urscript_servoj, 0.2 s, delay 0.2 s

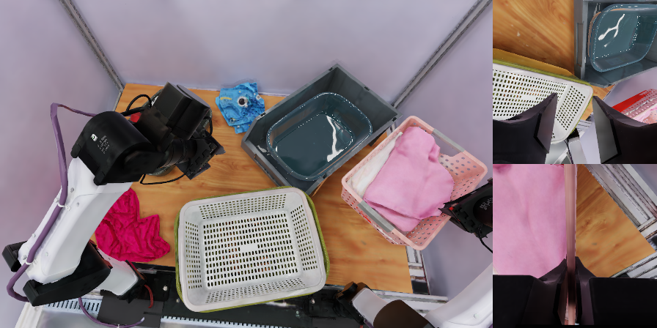R joints -45 77 95 -78 -15 8, 225 -455 280, 52 -15 -84, -68 -67 -30, 5. L joints -39 97 128 -89 -13 -83, 281 80 341, 53 -16 -83, 59 -64 50, 45. Camera 39 -11 831, 42 2 -91, 8 -100 1
servoj([-0.7807, 1.3516, 1.6661, -1.3632, -0.2670, 0.1482]) # right
rq_move(240) # right
servoj([-0.6854, 1.6935, 2.2416, -1.5566, -0.2206, -1.4435]) # left
rq_move(124) # left

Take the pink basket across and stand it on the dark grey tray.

servoj([-0.2611, 1.3026, 1.6170, -1.2785, 0.0183, 0.5733]) # right
rq_move(255) # right
rq_move(125) # left
